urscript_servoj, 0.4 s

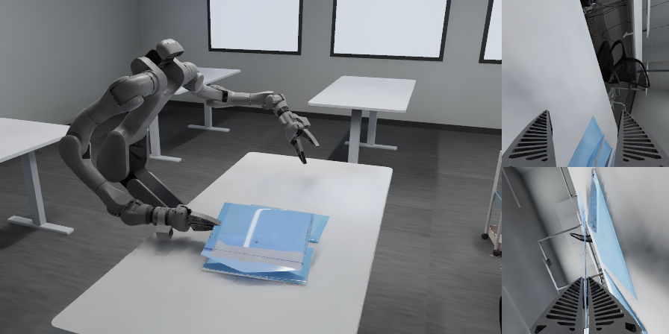R joints -106 -18 9 -106 122 -18 35, 360 -316 79, 100 7 0, -2 32 -95, 5. L joints 70 61 -21 -98 -155 39 39, 541 339 161, 65 -48 -59, 48 -34 81, 118. Camera 982 -1666 838, -32 88 -34, 94 34 0
servoj([-1.8499, -0.3107, 0.1619, -1.8519, 2.1373, -0.3132, 0.6053]) # right
rq_move(244) # right
servoj([1.2206, 1.0600, -0.3672, -1.7059, -2.7029, 0.6826, 0.6836]) # left
rq_move(3) # left

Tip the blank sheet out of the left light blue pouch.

servoj([-1.8406, -0.3220, 0.1616, -1.8221, 2.2521, -0.4001, 0.5859]) # right
rq_move(254) # right
rq_move(0) # left
